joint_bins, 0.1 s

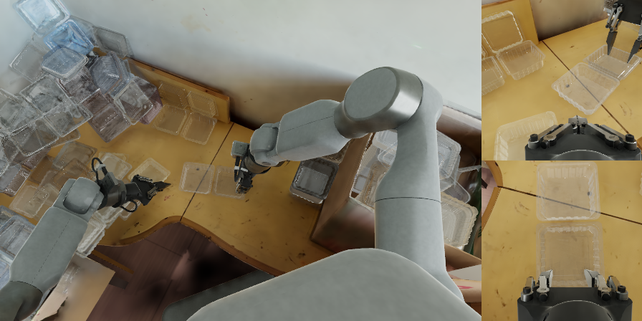R joints 39 63 -123 87 95 -18 -10, 495 -151 23, 12 23 -97, 88 -48 -1, 53. L joints 8 -54 47 -62 -33 7 44, 560 59 48, 17 -72 -67, -97 -23 0, 0. Camera 99 -9 1080, 40 -15 -90, -35 -94 0

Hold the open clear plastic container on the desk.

127 128 128 128 128 128 128 154 128 127 128 130 128 127 128 0
